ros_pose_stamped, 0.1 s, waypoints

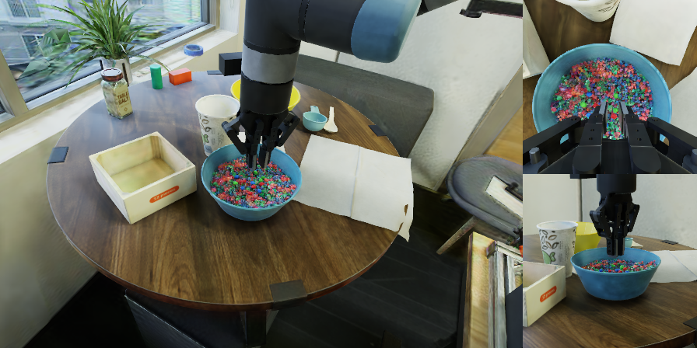R 616 150 87, 0 0 -100, -56 -83 0, 15. Camera 428 516 417, 32 -67 -66, -86 -51 10
pose: {position: {x: 0.6159, y: 0.1495, z: 0.0867}, orientation: {x: -0.957, y: 0.291, z: 0.001, w: 0.001}}
gripper: {position: 0.0148}

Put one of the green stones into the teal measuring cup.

pose: {position: {x: 0.6217, y: 0.1407, z: 0.0795}, orientation: {x: -0.958, y: 0.286, z: 0.001, w: 0.001}}
gripper: {position: 0.0150}
